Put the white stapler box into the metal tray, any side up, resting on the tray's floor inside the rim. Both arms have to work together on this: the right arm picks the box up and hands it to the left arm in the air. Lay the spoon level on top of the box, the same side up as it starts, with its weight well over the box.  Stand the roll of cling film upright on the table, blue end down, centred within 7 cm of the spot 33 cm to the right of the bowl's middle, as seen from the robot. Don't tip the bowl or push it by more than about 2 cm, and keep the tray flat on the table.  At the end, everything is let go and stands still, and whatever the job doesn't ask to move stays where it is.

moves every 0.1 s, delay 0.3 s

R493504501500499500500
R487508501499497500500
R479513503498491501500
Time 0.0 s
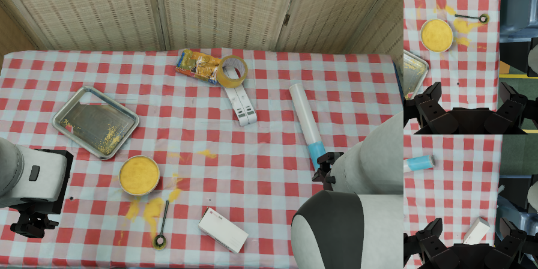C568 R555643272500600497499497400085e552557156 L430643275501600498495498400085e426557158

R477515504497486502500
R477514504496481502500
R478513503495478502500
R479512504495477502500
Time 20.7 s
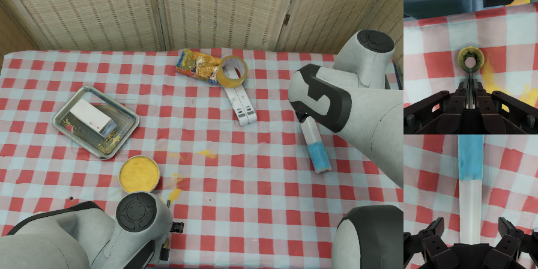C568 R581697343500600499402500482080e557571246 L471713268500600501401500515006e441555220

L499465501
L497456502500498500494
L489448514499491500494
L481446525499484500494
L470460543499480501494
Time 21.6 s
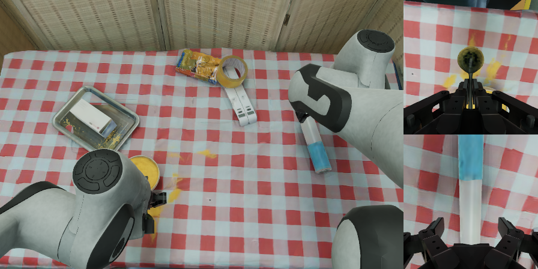C568 R581697343500600499402500482080e557571246 L461683281500600501401501489006e430549194

L463498560500477501494
L462498558500477500494
L462499558499478500494
L463499559499478500494
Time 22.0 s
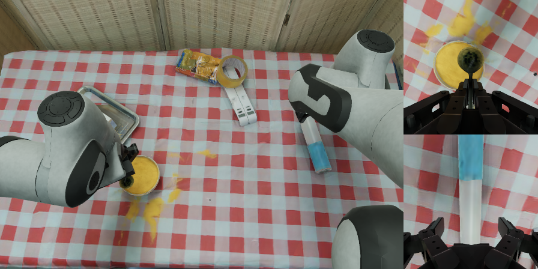C568 R581697343500600499402500482080e557571246 L444682305500600501411500455006e430551210

L463499559499477501494
L464507556499482501494
L465516555499487500494
L476529540500493500494
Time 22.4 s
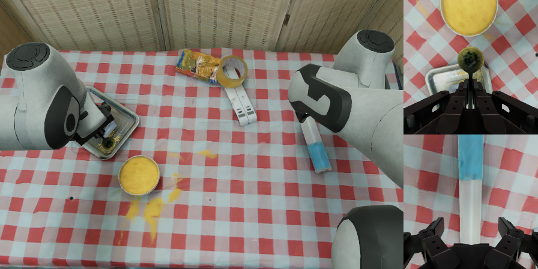C568 R581697343500600499402500482080e557571246 L427681329500600501432500427006e428557227

L484534527
L495526511
L497518507
L499509502
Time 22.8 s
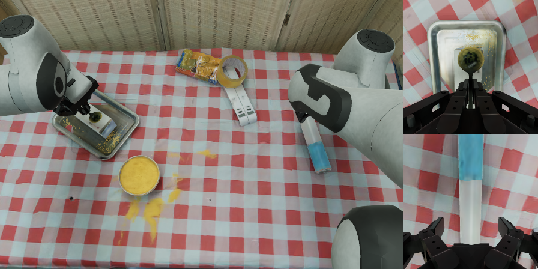C568 R581697343500600499402500482080e557571246 L414687347500600500444500417006e426567244

L500507502
L500505501
L499503501
L499502501
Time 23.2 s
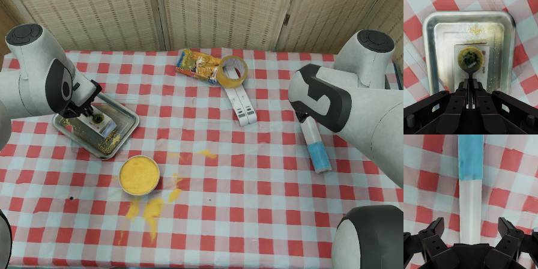C568 R581697343500600499402500482080e557571246 L413695349499600500444500417006e425571249

L499501501
L499501501
hold
hold
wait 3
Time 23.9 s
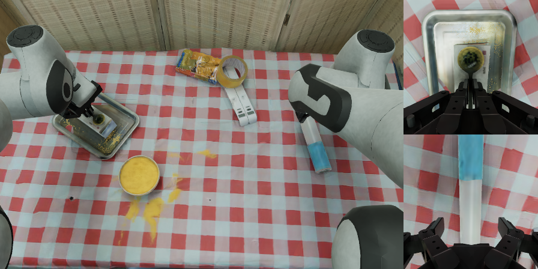C568 R581697343500600499402500482080e557571246 L413696349499600500444500417006e425571249

R500506500 L500500500500500500522
R500511500 L500500500500500500522
R501522501 L500495500500500500520
R500527501501501500500 L500489500500500500511
R500527501 L500478499
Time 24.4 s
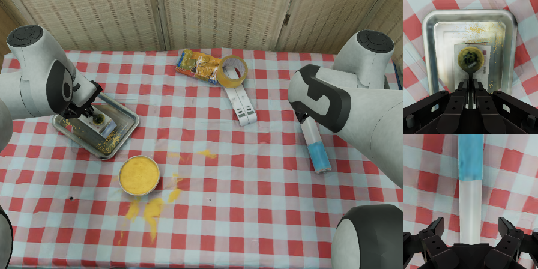C568 R581698343500600499402500482080e557572246 L413696349499600500444500417012e425571249

R500523501 L500471498
R500514501 L500469498
R500510502 L500471498
R500504501501500501460 L499479498
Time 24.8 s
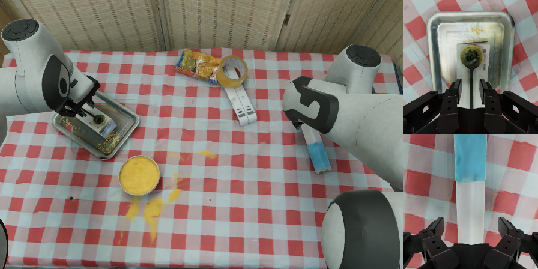C568 R581709342501600499401500484080e557576251 L413691350500600501444500417027e425570247

R500501501501500501460 L499485498
R500499500501500501460 L499494499
R499499500501500500460 L500498499
R499499500501500500460
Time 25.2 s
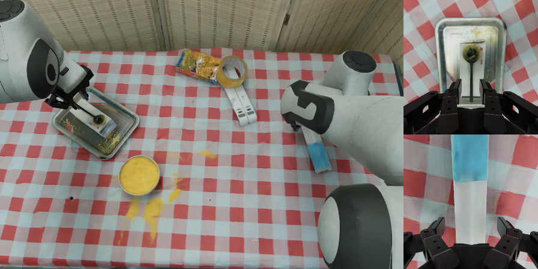C568 R581712343500600499401500484077e557578253 L413680350500600501444500417027e425566243

R500499499500500500460
R500500499500500500460
R500500500500500500460
R500499500500500500460
